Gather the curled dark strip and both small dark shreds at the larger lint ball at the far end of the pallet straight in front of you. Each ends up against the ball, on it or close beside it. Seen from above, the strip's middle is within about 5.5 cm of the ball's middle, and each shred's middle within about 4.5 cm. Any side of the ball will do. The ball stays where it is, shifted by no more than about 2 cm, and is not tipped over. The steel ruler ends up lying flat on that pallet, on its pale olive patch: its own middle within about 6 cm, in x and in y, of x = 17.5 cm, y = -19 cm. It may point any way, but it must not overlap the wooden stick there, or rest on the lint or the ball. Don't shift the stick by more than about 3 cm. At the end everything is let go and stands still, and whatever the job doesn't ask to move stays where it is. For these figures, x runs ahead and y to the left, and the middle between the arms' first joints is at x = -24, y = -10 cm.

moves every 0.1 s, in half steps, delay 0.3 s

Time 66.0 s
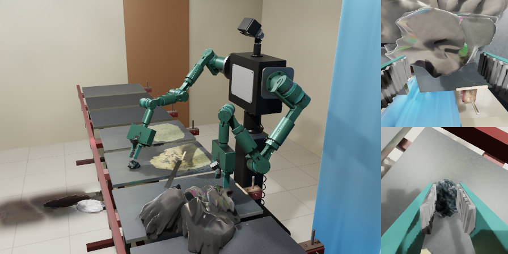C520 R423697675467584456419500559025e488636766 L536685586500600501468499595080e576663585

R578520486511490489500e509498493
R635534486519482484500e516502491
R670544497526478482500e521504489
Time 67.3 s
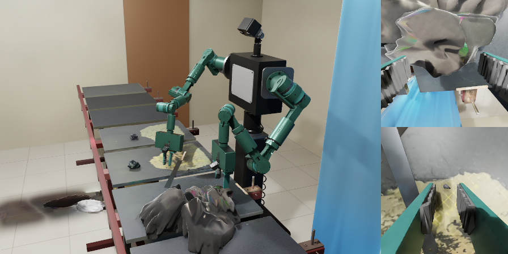C520 R469709678490597477409500542025e493637762 L536685586500600501468499595080e576663585

R497514501
R498510499
R500508500
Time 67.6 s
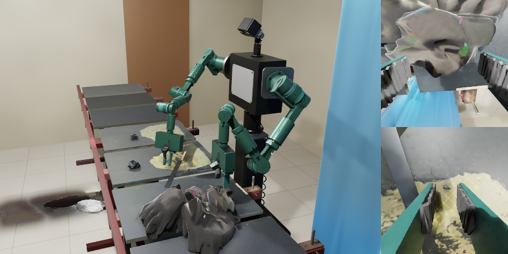C520 R469710678490597477409501542025e493637763 L536685586500600501468499595080e576663585

R500510500
R500506500500500500482
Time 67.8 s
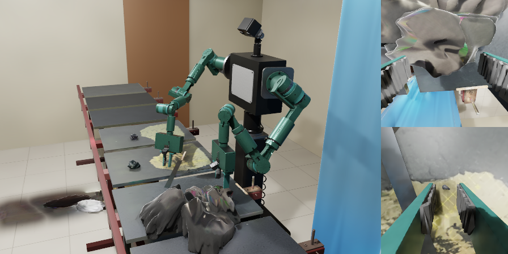C520 R468711678490597477409500542025e493637763 L536685586500600501468499595080e576663585

R500500500500500500482
R502502501500500500491
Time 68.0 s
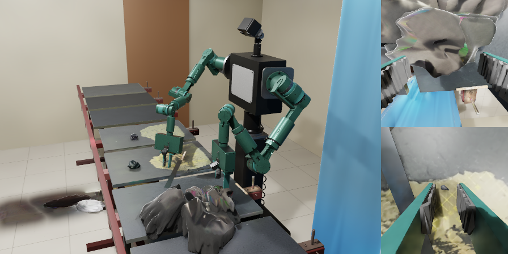C520 R468712679490597477409500542025e493637763 L536685586500600501468499595080e576663585

hold
Re494492500
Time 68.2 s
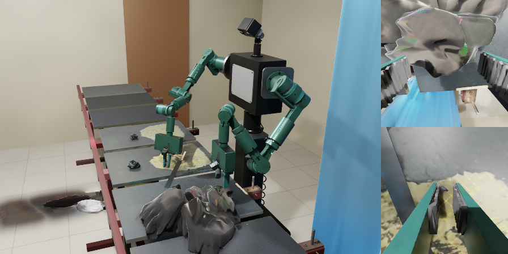C520 R468712678490597477410501543009e493637763 L536685586500600501468499595080e576663585

Re494492500
R500488500
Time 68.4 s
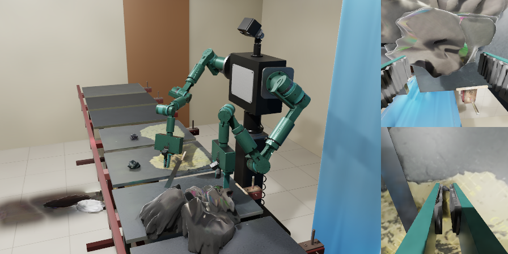C520 R468712678490597477409500542009e493637763 L536685586500600501468499595080e576663585

R500476500
R500472500
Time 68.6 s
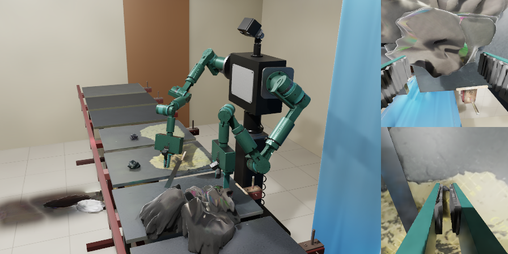C520 R468712678489597477409500542009e493637763 L536685586500600501468499595080e576663585

R500474500
R498484499
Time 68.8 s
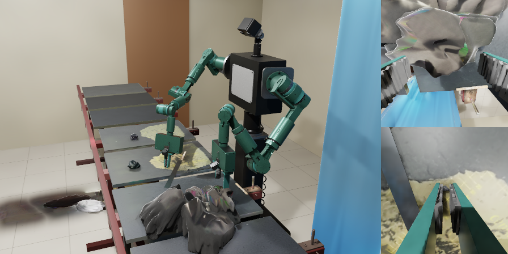C520 R469711679490597477409501542009e493637763 L536685586500600501468499595080e576663585

R500496500
hold
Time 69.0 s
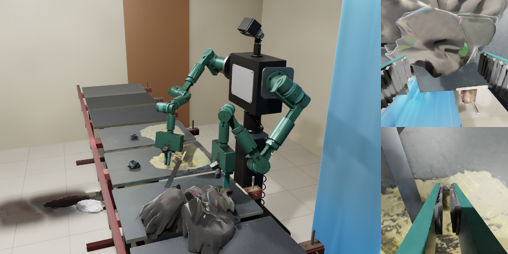C520 R469708679490597477409501542009e492636763 L536685586500600501468499595080e576663585

hold
hold
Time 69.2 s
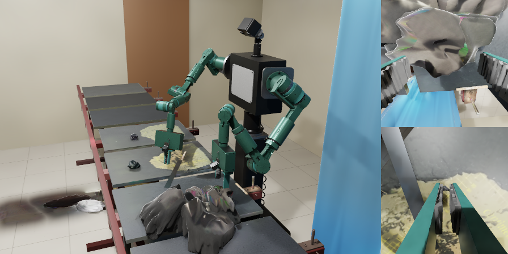C520 R469707678490597477409501542009e492636763 L536685586500600501468499595080e576663585

R475496497497502501500e490496503
R414486491486508508500e475492514
R348472490477512517500e458492527
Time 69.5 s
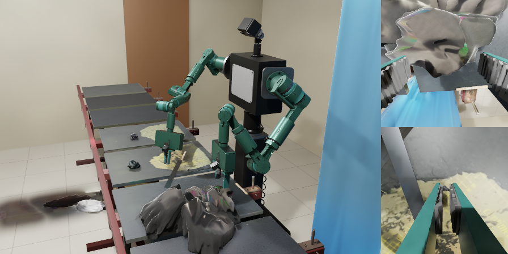C520 R469707678490597477409501542009e492636763 L536685586500600501468499595080e576663585

R312460500475514523500e451488533
R323456511477514521500e457488531
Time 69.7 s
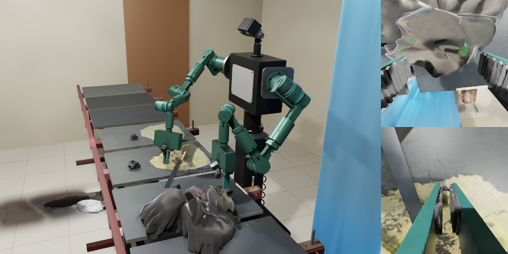C520 R461706677487595473410501544009e489635764 L536685586500600501468499595080e576663585

R382468514484510515500e470492523
R454486509493506506500e488498510
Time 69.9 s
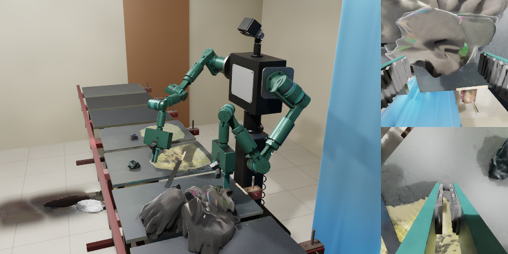C520 R440702677478591465413498549009e485634767 L536685586500600501468499595080e576663585

R495498502
hold
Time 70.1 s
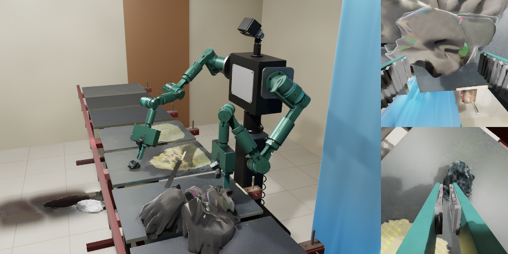C520 R425698679470587460415495553009e481633770 L536685586500600501468499595080e576663585

hold
hold
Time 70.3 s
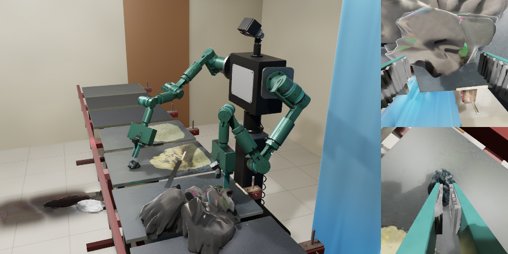C520 R424697679469586460416495553009e480633771 L536685586500600501468499595080e576663585

R501508498
R503516499501500498500
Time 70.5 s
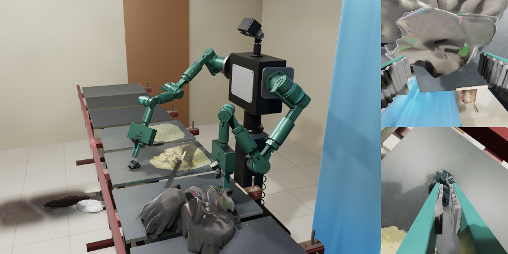C520 R424697679469586460416495554009e481633770 L536685586500600501468499595080e576663585

R503516499
R501512498503498499500
R501512498
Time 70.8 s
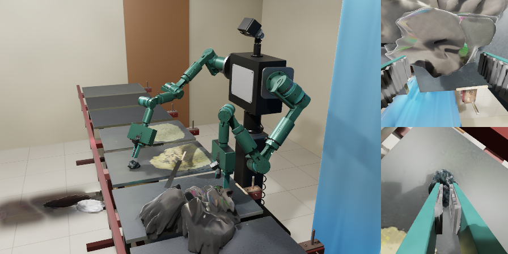C520 R425699679470587460416495554009e481633770 L536685586500600501468499595080e576663585

R501510496
R501506498
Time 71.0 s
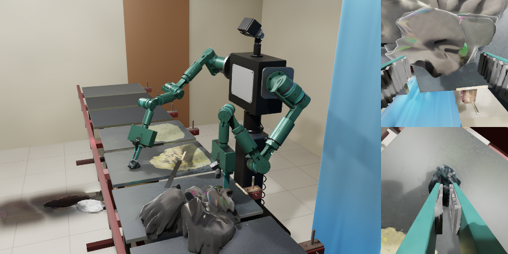C520 R425702679471587461415495553009e481632769 L536685586500600501468499595080e576663585

R500502500500500500506
R500502500500500500506
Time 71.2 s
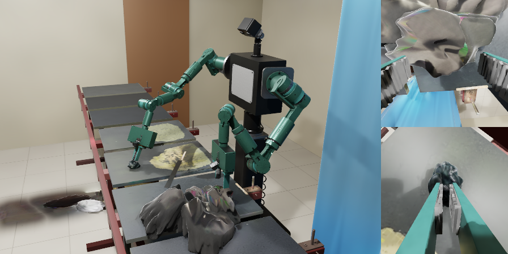C520 R425703679471587461415495553009e481632769 L536685586500600501468499595080e576663585

hold
hold
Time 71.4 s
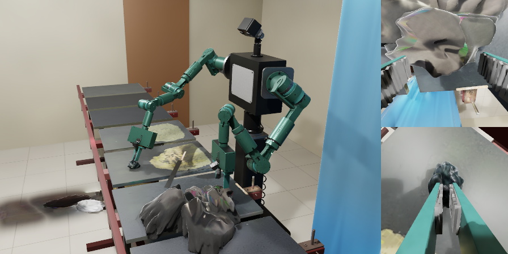C520 R425703679471587461415495553013e481632769 L536685586500600501468499595080e576663585

hold
hold
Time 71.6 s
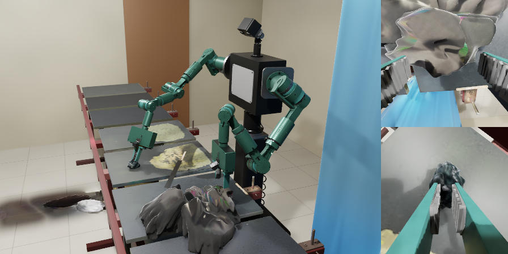C520 R425703678471587461415495553014e481632769 L536685586500600501468499595080e576663585

R500488500
R500476500
R500476500500500500520
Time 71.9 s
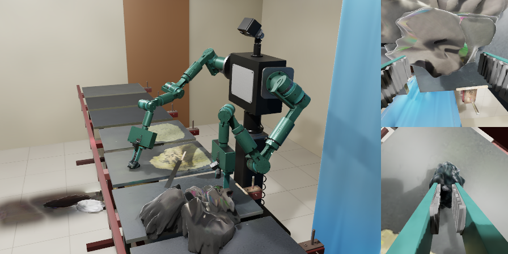C520 R425702678471587461415495553014e481632769 L536685586500600501468499595080e576663585

R500480500500500500520
R500490500500500500511
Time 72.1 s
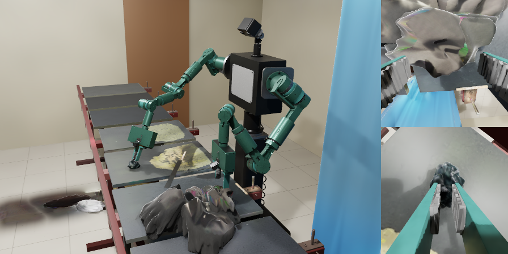C520 R426701678471587461415495553014e481632769 L536685586500600501468499595080e576663585

hold
hold
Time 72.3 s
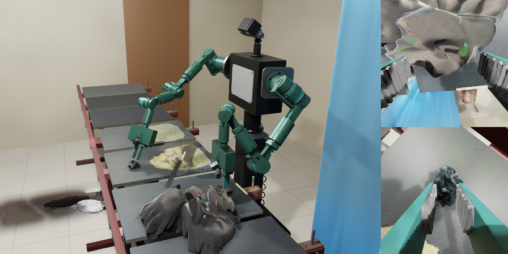C520 R426698678471587461415495552034e481631769 L536685586500600501468499595080e576663585

hold
R517504494501500498500e504500495
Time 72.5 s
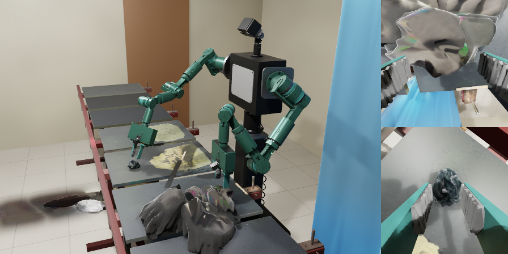C520 R426698678471587461415495552034e481631769 L536685586500600501468499595080e576663585

R565514479503500493500e516504487
R621524466507500488500e530508477
R668532460511498483500e543510469
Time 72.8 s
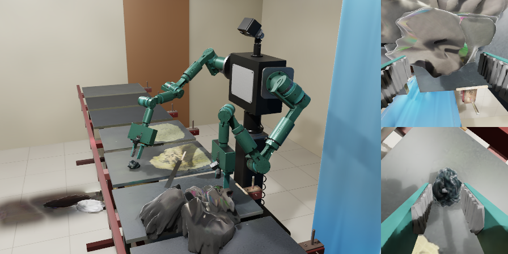C520 R427699678471588461415495553034e481631769 L536685586500600501468499595080e576663585

R695536468513498483500e551512466
R705530482516498487500e554512469
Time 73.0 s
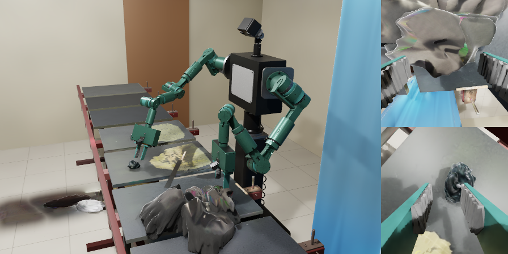C520 R444701674477590464415499553034e485632765 L536685586500600501468499595080e576663585

R693526497517498489500e554506469
R666520506514500492500e548504473
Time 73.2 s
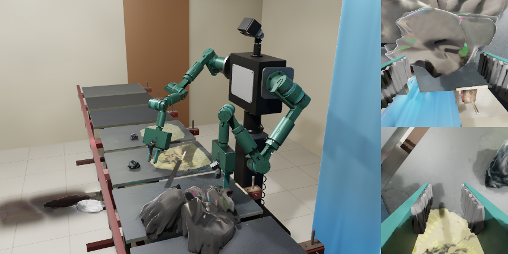C520 R465705671482593469416502554034e491633762 L536685586500600501468499595080e576663585

R625512513511500498500e537504480
R574506508507498498500e524500488
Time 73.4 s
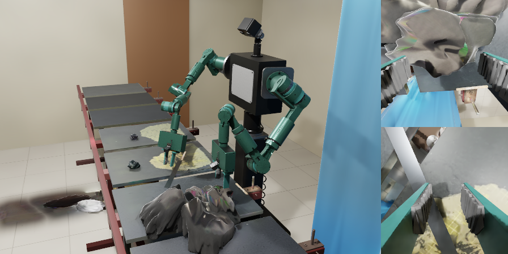C520 R481707670486595473416502554034e495634760 L536685586500600501468499595080e576663585

R527502502e508500495
hold
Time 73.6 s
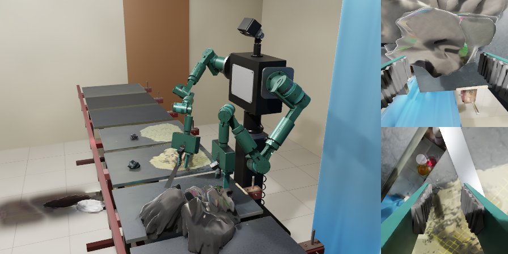C520 R496708672487597478416501554034e499634758 L536685586500600501468499595080e576663585

hold
hold
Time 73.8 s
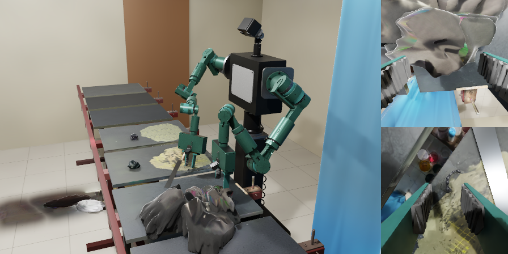C520 R500708672488597478415501553034e501634757 L536685586500600501468499595080e576663585

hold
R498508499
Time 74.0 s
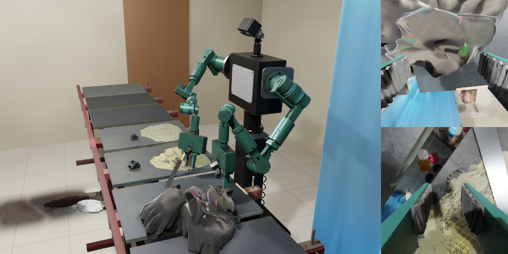C520 R500708672488597478415501553034e501634757 L536685586500600501468499595080e576663585

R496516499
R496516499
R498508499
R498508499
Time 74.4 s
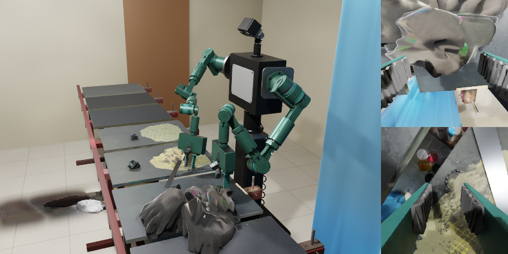C520 R499710672488597479416501554034e501634757 L536685586500600501468499595080e576663585

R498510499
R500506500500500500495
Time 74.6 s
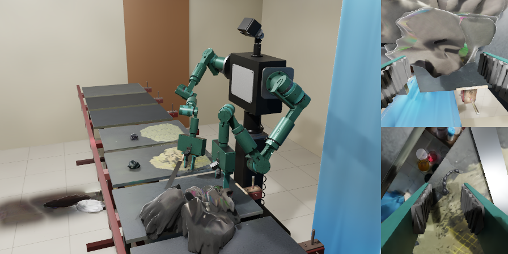C520 R498711672488597479416501554034e501635757 L536685586500600501468499595080e576663585

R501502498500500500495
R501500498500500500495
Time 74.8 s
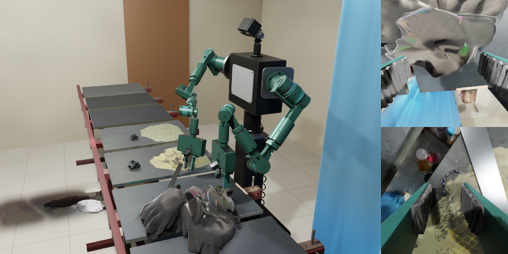C520 R498712672488597479416501554034e501635757 L536685586500600501468499595080e576663585

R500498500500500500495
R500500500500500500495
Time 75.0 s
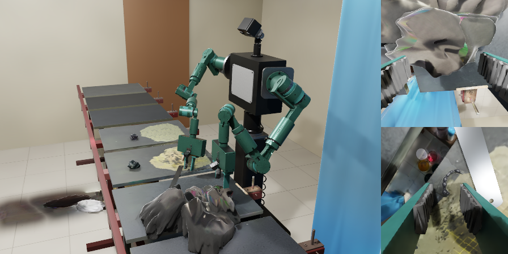C520 R498712672488597479416501554031e502635756 L536685586500600501468499595080e576663585

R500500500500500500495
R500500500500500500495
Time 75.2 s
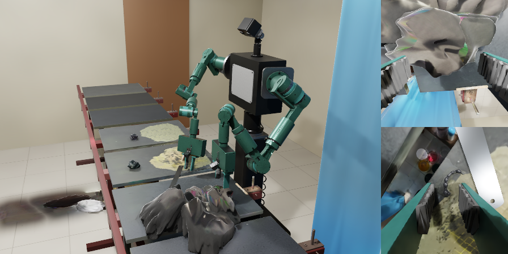C520 R499712672488597479416501554027e502635756 L536685586500600501468499595080e576663585

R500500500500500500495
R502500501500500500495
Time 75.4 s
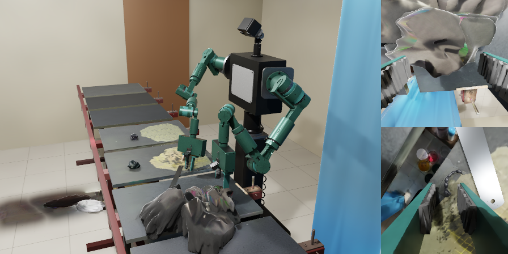C520 R499712672488597479416501553024e502635756 L536685586500600501468499595080e576663585

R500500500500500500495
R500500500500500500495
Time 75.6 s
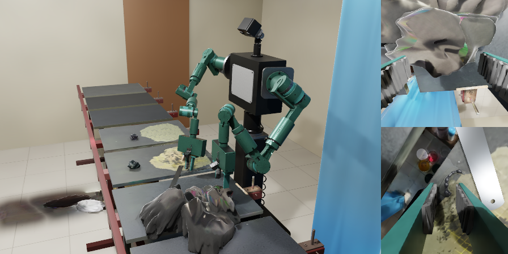C520 R499712672488597479415501553020e502635756 L536685586500600501468499595080e576663585

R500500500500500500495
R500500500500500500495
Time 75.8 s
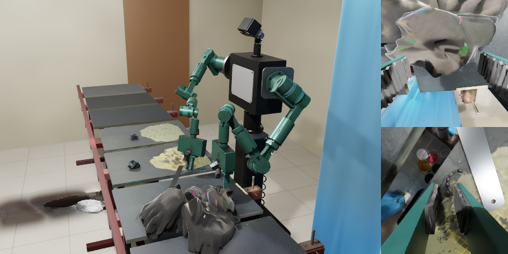C520 R499712672488597479415501553019e502635756 L536685586500600501468499595080e576663585

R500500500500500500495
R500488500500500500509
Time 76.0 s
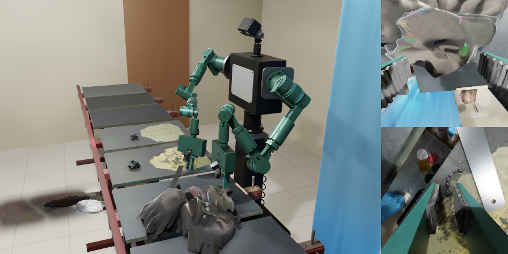C520 R499712672488597479415501553018e502635756 L536685586500600501468499595080e576663585

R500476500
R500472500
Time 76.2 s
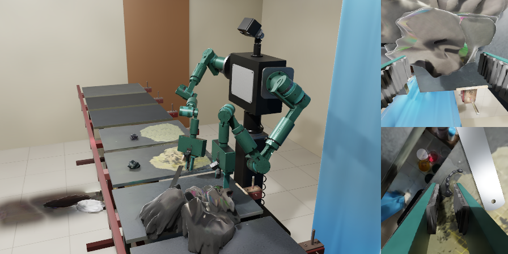C520 R499712672488597479415501553018e502635756 L536685586500600501468499595080e576663585

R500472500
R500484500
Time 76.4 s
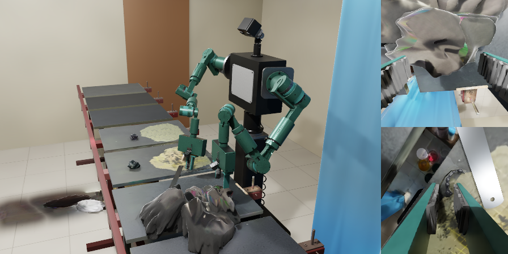C520 R499711672488597479415501553018e501634756 L536685586500600501468499595080e576663585

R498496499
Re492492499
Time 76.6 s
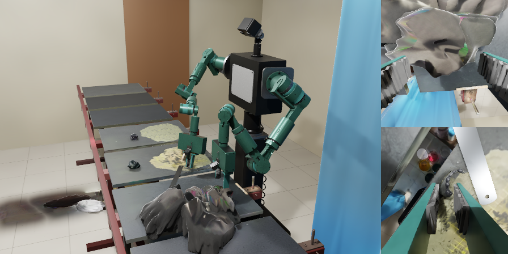C520 R499708672488597479415501553018e501634756 L536685586500600501468499595080e576663585

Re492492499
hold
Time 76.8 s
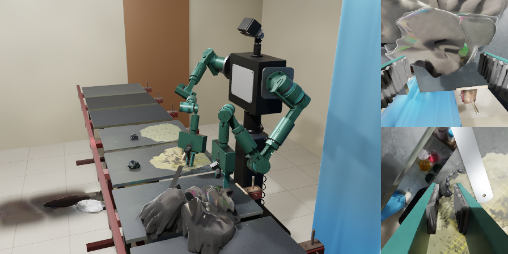C520 R499707672488597479415501553018e500633756 L536685586500600501468499595080e576663585

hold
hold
